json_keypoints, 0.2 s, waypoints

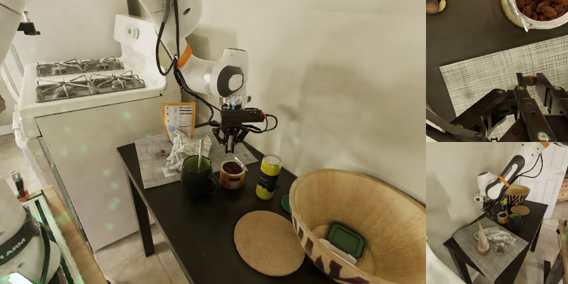R 633 -2 65, -5 -8 -100, -83 56 0, 20. Camera 105 -426 519, 61 59 -53, 72 -70 5
{"arm": {"points": [638.8, 8.0, 184.4, 649.3, -12.8, 65.0, 616.5, 9.6, 64.9]}}

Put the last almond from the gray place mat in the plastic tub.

{"arm": {"points": [596.1, 33.2, 216.5, 599.6, 20.9, 96.8, 584.9, 35.2, 96.6]}}
